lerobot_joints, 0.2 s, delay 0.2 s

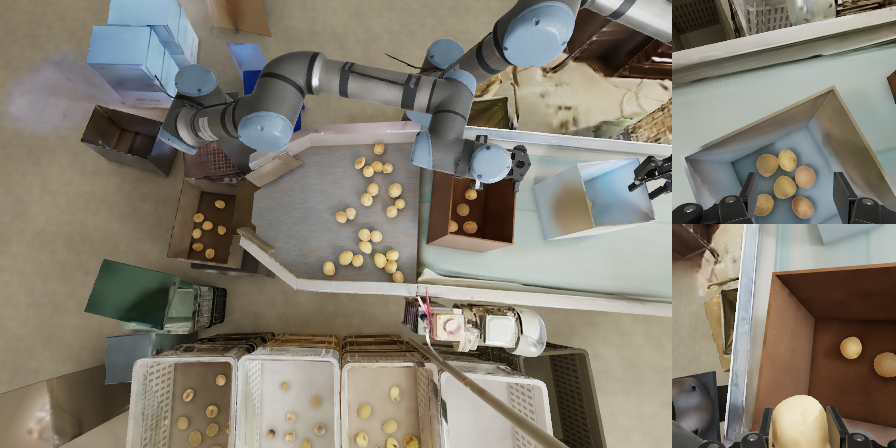R joints -24 -142 -30 -89 114 -11, 370 392 765, -31 30 -90, 92 -14 -37, 41. L joints -28 -109 -77 -89 66 88, 503 809 778, 33 -26 -91, -44 -89 10, 58. Camera 687 -26 1725, -19 2 -98, 11 99 -1
{"right_j1.pos": -24.0, "right_j2.pos": -141.9, "right_j3.pos": -29.7, "right_j4.pos": -89.3, "right_j5.pos": 114.3, "right_j6.pos": -11.1, "right_grip.pos": 47, "left_j1.pos": -28.2, "left_j2.pos": -109.4, "left_j3.pos": -76.7, "left_j4.pos": -88.5, "left_j5.pos": 65.6, "left_j6.pos": 87.7, "left_grip.pos": 66}

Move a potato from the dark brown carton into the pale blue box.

{"right_j1.pos": -23.8, "right_j2.pos": -144.1, "right_j3.pos": -26.0, "right_j4.pos": -91.0, "right_j5.pos": 114.3, "right_j6.pos": -10.3, "right_grip.pos": 1, "left_j1.pos": -28.2, "left_j2.pos": -109.4, "left_j3.pos": -76.7, "left_j4.pos": -88.5, "left_j5.pos": 65.6, "left_j6.pos": 87.7, "left_grip.pos": 66}
